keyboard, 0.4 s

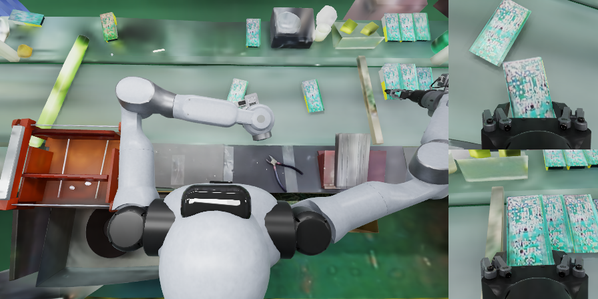R 772 857 493, 2 78 63, 100 0 -4, 74. L 139 856 346, 14 92 37, 96 -22 18, 71. Camera 934, 0 97 25, 100 0 0

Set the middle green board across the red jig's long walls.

R> a1 f2 s1 x14 L> f2 x17
